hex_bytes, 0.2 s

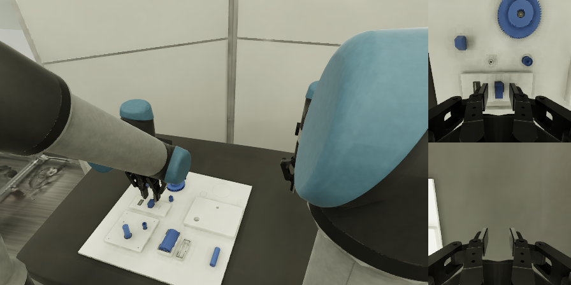R 237 575 566, 0 100 0, 95 0 -31, 30. L -188 645 610, -1 100 -1, 94 0 -33, 30. Camera 700, 0 60 80, 100 0 0

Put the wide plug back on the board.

800800800800800800A607BA7BF7898047F993FA60
